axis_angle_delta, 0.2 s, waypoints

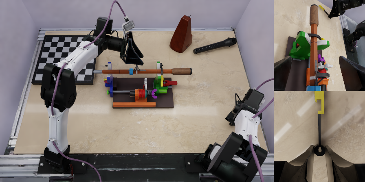R 177 -435 32, 33 -33 -88, -69 -72 1, 20. L 408 -24 198, -12 -97 -19, -84 0 55, 86. Camera -165 -13 957, 48 1 -88, 0 -100 -1

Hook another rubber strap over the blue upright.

right position: 1.2 -0.9 1.4; rotation: -0.61 -0.79 -0.01 3.5; gripper: 0.8
left rotation: -0.46 0.63 -0.62 0.1; gripper: 8.7
